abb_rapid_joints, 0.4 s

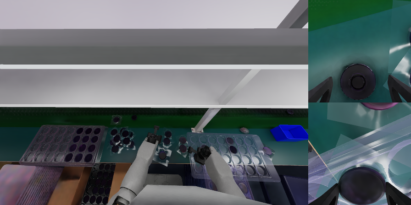R joints 19 -14 5 85 63 -25 62, 299 -286 36, 0 3 -100, 91 -41 -1, 63. L joints -6 2 -19 -72 5 40 -6, 455 64 36, 41 -11 -90, -25 -97 0, 75. Torso joints -30. Base. Camera 164 59 1012, 56 2 -83, 2 -100 -1
T_ROB_R: MoveAbsJ [19.0,-14.3,4.7,85.2,63.4,-24.5,62.3], vmax, fine, tool0;
T_ROB_R: g_MoveTo 62.6;
T_ROB_L: MoveAbsJ [-5.9,2.1,-19.2,-72.2,5.3,40.3,-5.5], vmax, fine, tool0;
T_ROB_L: g_MoveTo 75.4;
Set_torso [-30.0];
Set_base [0.0,0.0,0.0];

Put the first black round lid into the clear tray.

T_ROB_R: MoveAbsJ [18.8,-14.3,4.8,85.1,63.8,-24.7,62.0], vmax, fine, tool0;
T_ROB_R: g_MoveTo 75.2;
T_ROB_L: MoveAbsJ [-5.7,2.1,-19.2,-70.9,5.3,39.3,-5.5], vmax, fine, tool0;
T_ROB_L: g_MoveTo 75.8;
